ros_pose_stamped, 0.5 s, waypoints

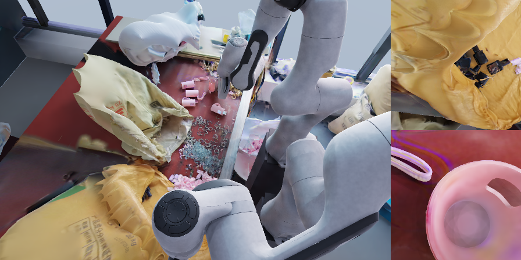R 311 -409 18, 19 3 -98, 14 -99 0, 3. L 298 361 312, 0 -1 -100, 2 -100 1, 78. Camera 248 471 1002, 11 -53 -84, -98 -20 0
right_pose: {position: {x: 0.3106, y: -0.4092, z: 0.0184}, orientation: {x: -0.993, y: -0.069, z: -0.096, w: 0.007}}
right_gripper: {position: 0.0028}
left_pose: {position: {x: 0.2985, y: 0.3607, z: 0.3119}, orientation: {x: 1.000, y: 0.008, z: -0.001, w: 0.004}}
left_gripper: {position: 0.0780}

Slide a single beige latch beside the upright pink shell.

right_pose: {position: {x: 0.3087, y: -0.4096, z: 0.0184}, orientation: {x: -0.993, y: -0.068, z: -0.095, w: 0.008}}
right_gripper: {position: 0.0181}
left_pose: {position: {x: 0.2986, y: 0.3614, z: 0.3120}, orientation: {x: 1.000, y: 0.006, z: -0.002, w: 0.002}}
